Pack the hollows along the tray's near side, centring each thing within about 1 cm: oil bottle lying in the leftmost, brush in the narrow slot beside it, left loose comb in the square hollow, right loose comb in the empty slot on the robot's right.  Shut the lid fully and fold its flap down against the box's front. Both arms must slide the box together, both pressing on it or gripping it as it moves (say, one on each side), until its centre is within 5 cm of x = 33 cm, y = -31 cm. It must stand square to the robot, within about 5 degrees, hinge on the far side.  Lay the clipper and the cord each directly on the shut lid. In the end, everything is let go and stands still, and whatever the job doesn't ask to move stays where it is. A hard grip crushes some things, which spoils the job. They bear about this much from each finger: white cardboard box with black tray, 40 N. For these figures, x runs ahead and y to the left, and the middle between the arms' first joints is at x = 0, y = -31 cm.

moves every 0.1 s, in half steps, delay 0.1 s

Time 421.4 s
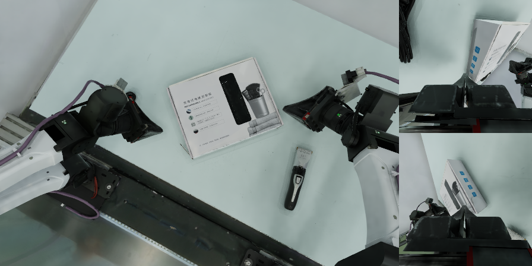C580 R557665299452563561559575469000 L471677284555579527570439537000

R501510551476514514500 L551498546517512467500
R494526550474516515500 L552478540519512466500
R488542547471518517500 L555452535522512464500
R487540529474514515500 L554442531522510464500
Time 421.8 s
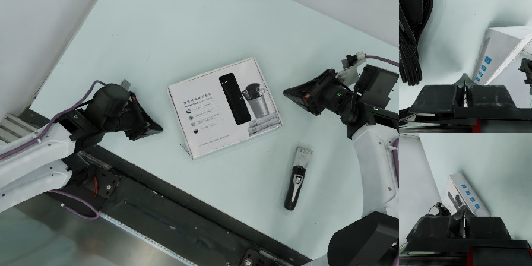C580 R558667311454564561553575461000 L472684287557579525570438536000

R479558520474514515500 L547446526519508468500
R473568509476516514500 L540452521516508473500
R475562510480514512500 L538454520514508473500
R470552503485510509500 L549462524514508475500
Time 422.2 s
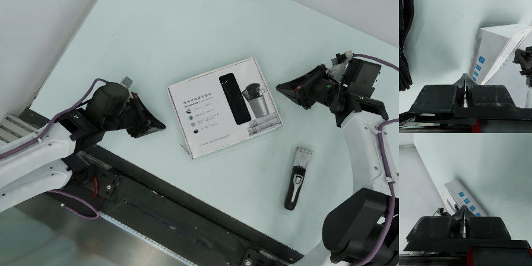C580 R555674315454567558547574452000 L473682288560576526568435534000

R466542490489506506500 L556474529513506480500
R462520480492504503500 L562468530511504484500
R459508473494502503500 L565452533512502486500
R463492472 L568428539515500481500
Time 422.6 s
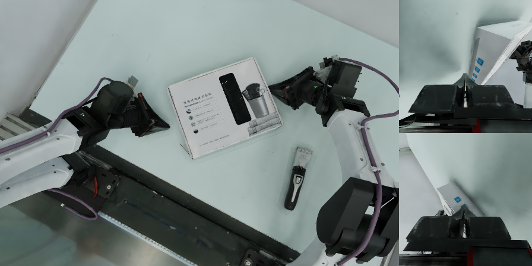C580 R550681316454569556544573447000 L477684288562575523567434533000

R463476472 L564422544517496483500
R467468473 L545444535512494488500
R472466476 L533462527508494490500
R469468475499496506500 L531460527510494488500
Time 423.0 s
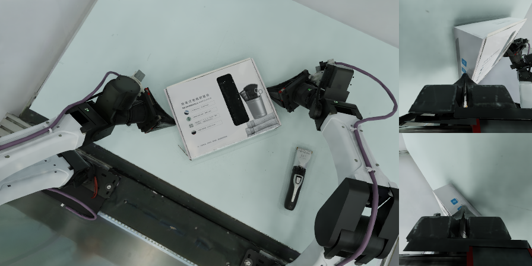C580 R549683315457570557544571445000 L482679290564573524567432530000

R469468475499494506500 L531460527512494486500
R474468468499500506500 L532460531512494486500
R479468459499504506500 L533460537512494486500
R483468450499512508500 L531460541512494486500
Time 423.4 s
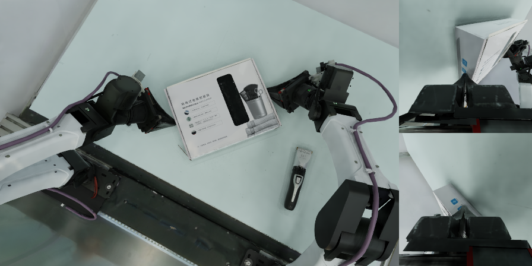C580 R550683314461571559543571444000 L482679290563574524567433532000

R485470446498516511500 L532460547514492485500
R486472442498516513500 L534458553516492485500
R486474440498516514500 L536456557515490483500
R485474438500516514500 L538454565517490483500
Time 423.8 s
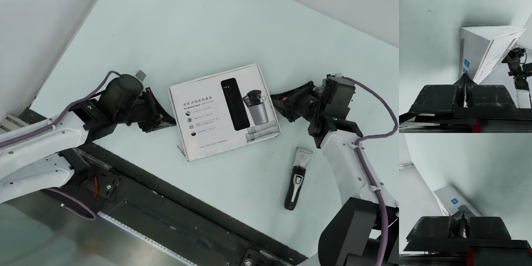C580 R553682308470571563537570439000 L482680291562575522568435533000

R483476436500516514500 L540452568519488482500
R481474436502516514500 L545450571519488480500
R479476437502516514500 L547448573521488480500
R477478437502516514500 L551448574521488478500
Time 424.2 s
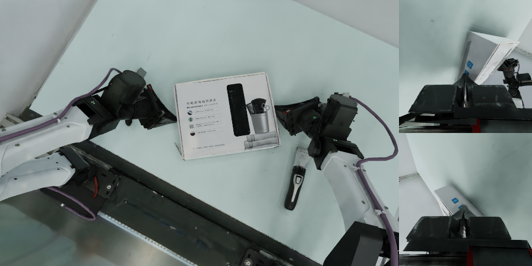C580 R556681299479571567529570434000 L483681294560577523568436536000

R475478435502516514500 L556450576523488478500
R471478438505516515500 L560450575523488478500
R467480441505514515500 L564450574522488476500
R464482445505514515500 L565448572522490476500
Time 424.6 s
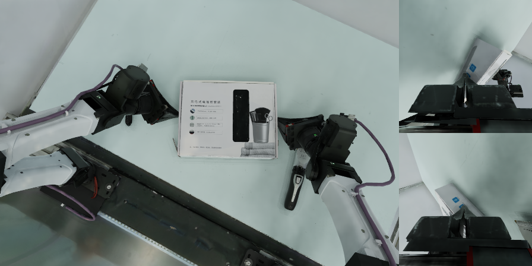C580 R557681291489572569521570431000 L484683298557578525568438539000

R464482454504510513500 L566446566522492474500
R462482466506504513500 L562444556522494474500
R459482473506500513500 L561444548520494472500
R458484479508500511500 L560444542518496475500
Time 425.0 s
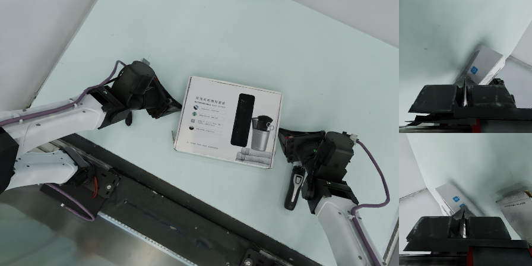C580 R558681284496572570512569429000 L486683303555578530567437540000

R460484481508498511500 L561446538516498475500
R461484484508496511500 L560446532516500475500
R461484484508494511500 L562448528514502475500
R463484484508494511500 L563448524514506473500
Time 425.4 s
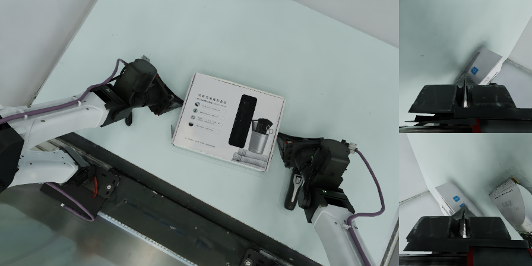C580 R557681281499571570508570429000 L487683306554577534565436541000

R462484482508494509500 L563448524512506476500
R463484488508492509500 L560448518512508474500
R463484496508490509500 L557448514512508476500
R464484500508490509500 L555448511512508476500
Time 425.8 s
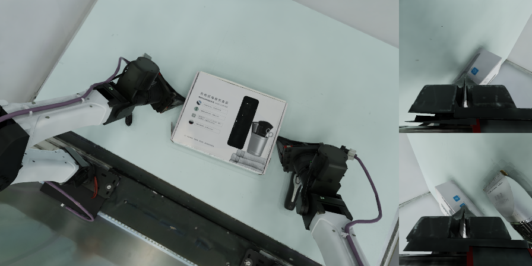C580 R557680278502571570506570429000 L488684308554577535565436541000

R466484502508488509500 L554448509512508476500
R466484502508488509500 L554448509510508476500
R466484502508488509500 L554448509510508474500
R466484502508488509500 L554448509510508474500
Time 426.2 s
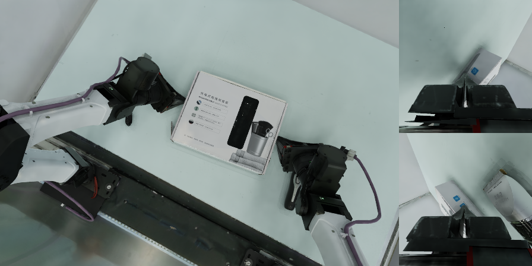C580 R557680278502571570505570429000 L488684308554576535564435541000

R466484502508488509500 L554448507510508474500
R468484502508486509500 L559448514510510474500
R470482501508486509500 L564448517510512476500
R470482501508486509500 L569448523510514474500
R470482501508484511500 L569446521510516474500
R472480501508484511500 L568446517510518474500
R472480501506482511500 L567446515510520474500
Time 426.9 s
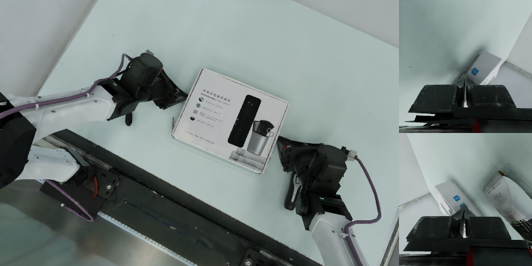C580 R558680278503571570505570429000 L490684311553576536565436541000

R472480501506482511500 L565446511508520474500
R468480502508482511500 L562446506507520472500
R468480502508482511500 L557446500507518472500
R468480502508482511500 L554448497505518473500
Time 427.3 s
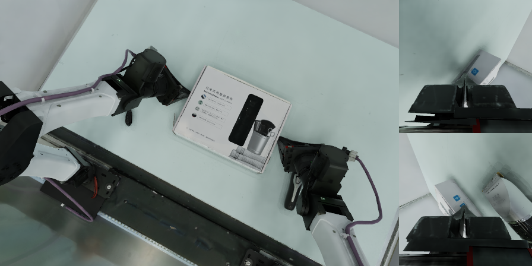C580 R558680278503571570505570429000 L492684313554576536565435539000

R468480502508482511500 L554448497505518473500
R468480503508484511500 L554448497505518473500
R468480503508484511500 L552448495505518473500
R468480503508484511500 L552448493505516473500
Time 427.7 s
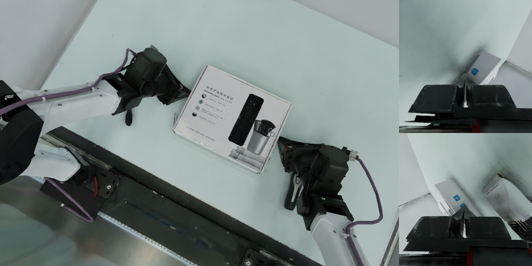C580 R558680278503571570505570429000 L492683314554576536565435539000

R468480503508484511500 L550450493505516473500
R486488500508484511500 L538460496505516473500
R502494498508484511500 L526470496505516473500
R515492491508484511500 L514482498504516475500
R526490487505486507500 L497498494503514479500
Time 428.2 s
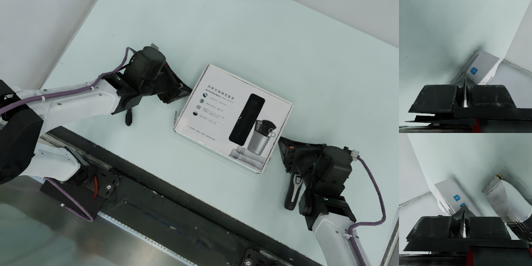C580 R558680278499571571505571430000 L494682314558573536563432537000

R528466485503490504500 L484506499502512487500
R529442483 L474508502503508491500
R528434485 L471508507503504495500
R523432482494488489500 L469488507
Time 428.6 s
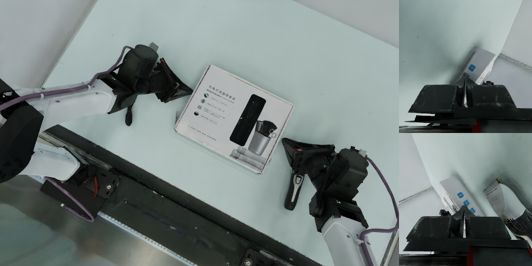C580 R561674277492568573506573432000 L493681314565569533560427534000

R518452473483480483500 L467464508
R514482463472472478500 L469434507
R511496456468470477500 L473406509504502501500
R510510454470474479500 L481408509
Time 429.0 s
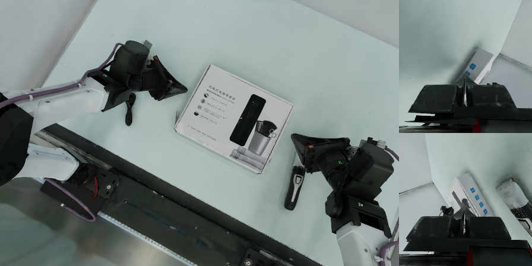C580 R562663277491569572518572433000 L489677315565568532559427534000

R511520445468472477500 L471428497503508516500
R512524441465468476500 L453454484497512531500
R516522440465464472500 L432480473493516542500
R520522440464462470500 L418492470496516547500
